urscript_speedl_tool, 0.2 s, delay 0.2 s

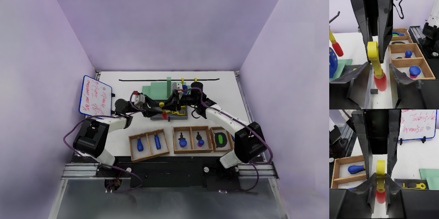R -13 700 444, -99 12 -2, -2 2 100, 12. L -30 714 437, 99 -12 -1, 0 6 -100, 34. Camera 950, -1 86 52, 100 1 0

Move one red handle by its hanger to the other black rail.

speedl(in_tool([-0.003, -0.006, 0.004, 0.03, 0.00, 0.01]), a=5) # right
rq_move(255) # right
speedl(in_tool([0.000, 0.000, 0.000, -0.02, -0.01, 0.02]), a=5) # left
rq_move(156) # left
